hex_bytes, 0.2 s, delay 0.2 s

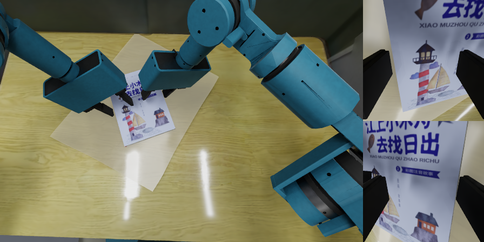R -74 468 212, -51 86 -9, 80 51 32, 60. L -171 467 175, 32 94 -9, 89 -26 38, 57. Camera 508, 0 96 27, 100 0 0

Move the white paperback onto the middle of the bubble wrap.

81D7816F38087FA8000017B981E6E87E8808807002
